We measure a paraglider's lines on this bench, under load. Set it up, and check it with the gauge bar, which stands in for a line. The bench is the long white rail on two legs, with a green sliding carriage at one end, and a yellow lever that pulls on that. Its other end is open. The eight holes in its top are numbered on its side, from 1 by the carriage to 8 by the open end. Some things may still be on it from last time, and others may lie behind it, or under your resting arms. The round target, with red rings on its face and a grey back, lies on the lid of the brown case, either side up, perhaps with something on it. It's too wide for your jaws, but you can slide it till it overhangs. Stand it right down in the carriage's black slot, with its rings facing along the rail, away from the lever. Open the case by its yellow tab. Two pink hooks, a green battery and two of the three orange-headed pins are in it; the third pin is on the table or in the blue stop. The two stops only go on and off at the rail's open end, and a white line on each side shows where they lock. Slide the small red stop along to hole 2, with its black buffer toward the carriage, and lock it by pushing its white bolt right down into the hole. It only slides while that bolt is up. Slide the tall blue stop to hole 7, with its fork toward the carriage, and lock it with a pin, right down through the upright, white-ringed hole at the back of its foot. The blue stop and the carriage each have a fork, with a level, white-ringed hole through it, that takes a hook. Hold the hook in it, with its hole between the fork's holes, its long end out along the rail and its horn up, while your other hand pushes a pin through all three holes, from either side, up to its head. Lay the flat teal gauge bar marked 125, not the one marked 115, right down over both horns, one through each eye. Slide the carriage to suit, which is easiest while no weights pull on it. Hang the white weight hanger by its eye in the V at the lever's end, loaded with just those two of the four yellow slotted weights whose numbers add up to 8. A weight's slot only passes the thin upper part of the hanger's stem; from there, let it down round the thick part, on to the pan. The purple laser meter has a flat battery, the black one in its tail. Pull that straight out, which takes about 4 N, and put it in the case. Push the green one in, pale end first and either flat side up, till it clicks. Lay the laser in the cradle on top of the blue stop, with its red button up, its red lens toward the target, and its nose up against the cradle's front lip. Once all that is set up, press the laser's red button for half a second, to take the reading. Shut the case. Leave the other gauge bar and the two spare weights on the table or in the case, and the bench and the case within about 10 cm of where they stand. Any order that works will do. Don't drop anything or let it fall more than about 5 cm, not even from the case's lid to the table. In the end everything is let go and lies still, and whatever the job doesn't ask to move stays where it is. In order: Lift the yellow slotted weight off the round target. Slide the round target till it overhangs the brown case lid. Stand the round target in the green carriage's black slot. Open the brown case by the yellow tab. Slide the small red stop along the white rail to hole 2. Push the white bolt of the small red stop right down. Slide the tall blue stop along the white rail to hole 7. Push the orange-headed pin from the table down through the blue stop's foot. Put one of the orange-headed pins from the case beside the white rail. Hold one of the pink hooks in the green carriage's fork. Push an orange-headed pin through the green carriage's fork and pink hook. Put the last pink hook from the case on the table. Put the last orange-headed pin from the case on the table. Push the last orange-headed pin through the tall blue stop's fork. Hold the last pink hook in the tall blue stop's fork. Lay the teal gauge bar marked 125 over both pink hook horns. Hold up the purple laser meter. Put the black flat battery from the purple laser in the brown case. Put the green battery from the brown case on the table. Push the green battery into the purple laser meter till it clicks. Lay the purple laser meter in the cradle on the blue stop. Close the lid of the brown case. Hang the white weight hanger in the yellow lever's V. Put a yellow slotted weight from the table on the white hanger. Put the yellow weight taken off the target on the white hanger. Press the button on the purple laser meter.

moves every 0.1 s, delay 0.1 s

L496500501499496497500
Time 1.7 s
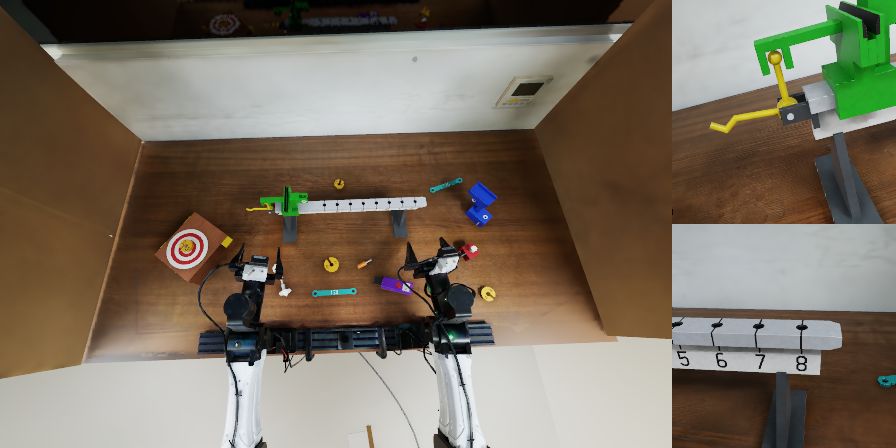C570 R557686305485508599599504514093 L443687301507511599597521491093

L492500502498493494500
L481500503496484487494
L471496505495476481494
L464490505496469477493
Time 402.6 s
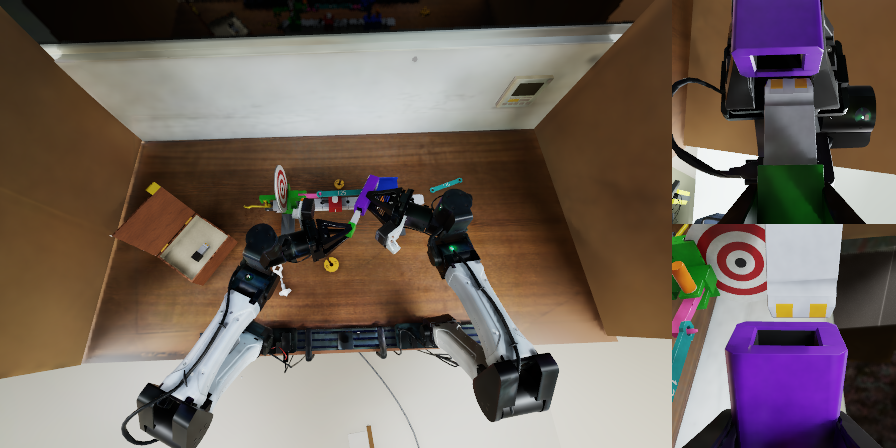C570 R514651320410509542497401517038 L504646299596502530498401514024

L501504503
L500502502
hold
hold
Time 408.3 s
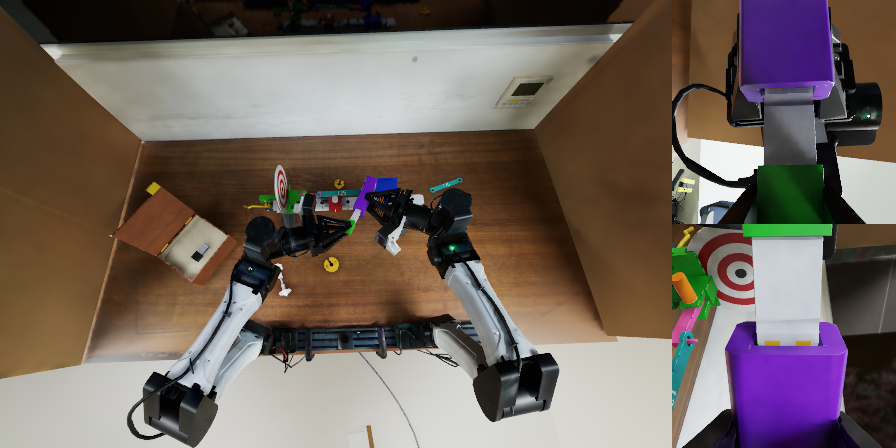C570 R513651319409509539497401517038 L504647300597501525498401512024

R504502505500503500490 L500502501
R504502505500503500490
R506500506500504500490 L500504501498498500490
R507498507501505500490 L500507502496496500490
R506498506501504500490 L500505502496496500490
R506496506501505500490 L500507503495494501490
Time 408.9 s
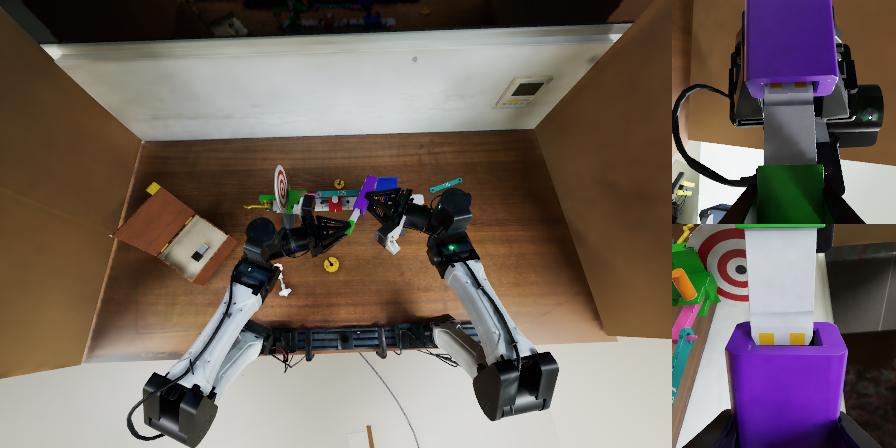C570 R513651320409509541497401517038 L503648300596502526498401512024

R507494506502505501490 L500509504493493501490
R506493504502504501490 L502507505494495500490
R504494502 L504504506496498499490
R503496501 L506504504496500499490
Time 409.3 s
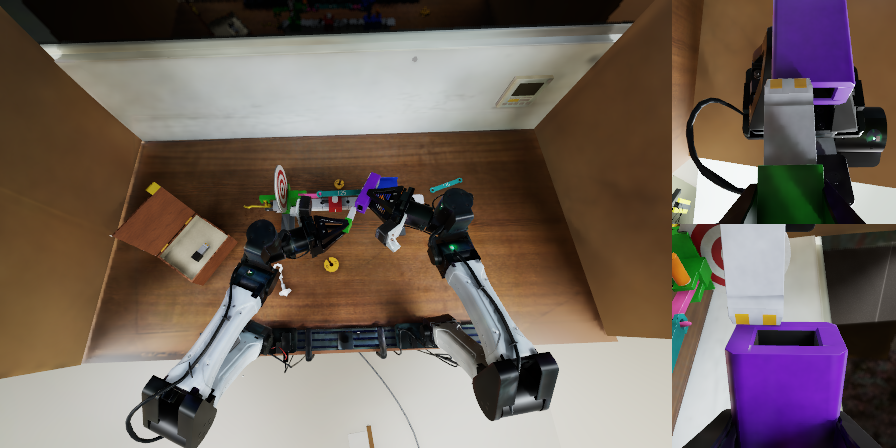C570 R515650321411509544498401516038 L502649302594503533498401515024

R502496500 L507505505496501500490
R501496499 L508505506496501500490
R501496498 L509504507496501500490
R500496497 L509502507497501499490
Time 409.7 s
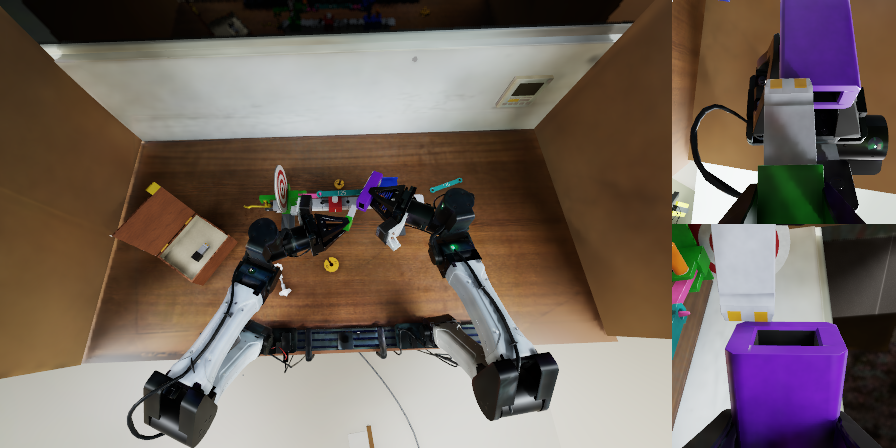C570 R516650323412509547498401516038 L503651304594504534499401516024

R499496496 L509500509
R498496495 L509499509
R497496493501496500490 L509499510497501500490
R500500500500500500490 L500500500500500500490
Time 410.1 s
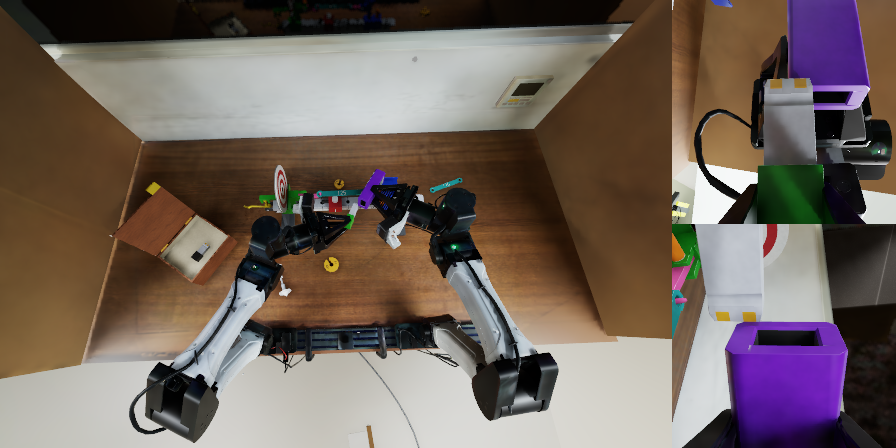C570 R517650324414509550499401516038 L504651306594504533498401516024

R500500500 L500500500
hold
hold
hold
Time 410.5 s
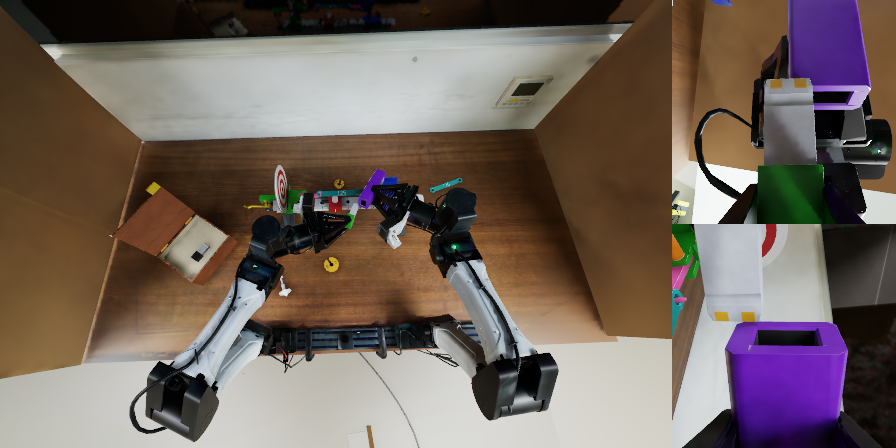C570 R517650324413509549499401516038 L504651305594504533498401516024

L499500495
L495499491
L496496487500502500490
R501501503 L497492486501504500490
R503501506500504499490 L501488487502508500490
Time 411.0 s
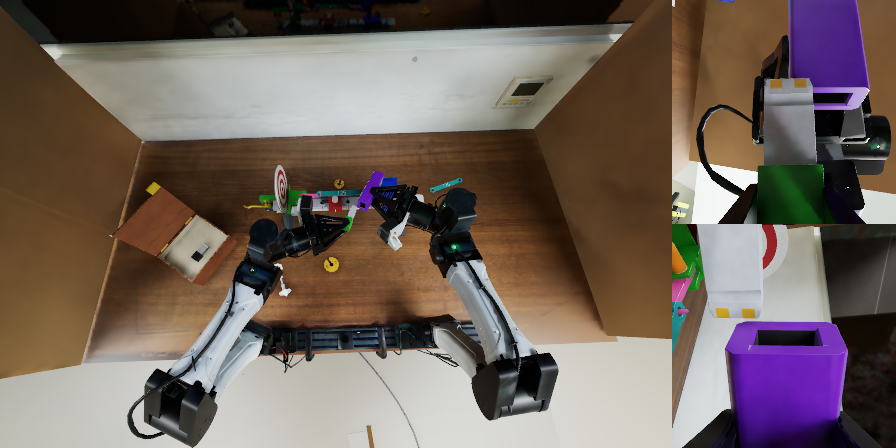C570 R516650323412509546499401516038 L503651304594504534498401516024

R503501506500504499490 L504484489503511500490
R503501506500504499490 L508483492504511500490
R502501505500504499490 L510481496505510499490
R502500504500503500490 L509486498504509499490
